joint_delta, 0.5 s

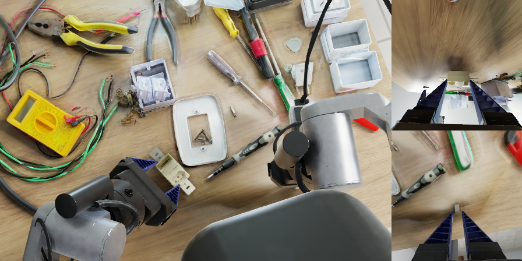R joints -45 -59 73 -126 -51 76 4, 189 -185 26, 0 0 -100, -25 -97 0, 24. L joints 0 22 -24 -120 34 73 -56, 270 46 34, 22 -45 -87, 90 43 0, 56. Camera 143 29 1119, 17 -6 -98, -32 -95 0

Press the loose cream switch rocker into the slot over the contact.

R507511508518512490495501 L500500500500500500500459
